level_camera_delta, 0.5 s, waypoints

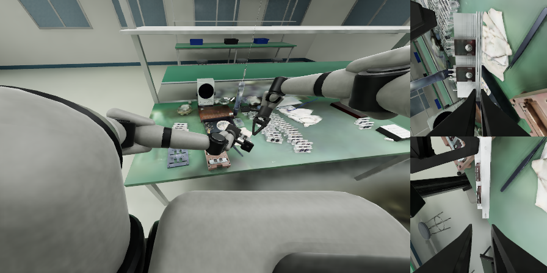R 254 409 425, -35 81 -47, 34 58 74, 23. L 155 432 432, 45 60 67, -42 80 -43, 5. Base. Camera 567, 0 72 70, 100 0 0

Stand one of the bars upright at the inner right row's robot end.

R497503506505500500502 L500498501501500500495 B500500500
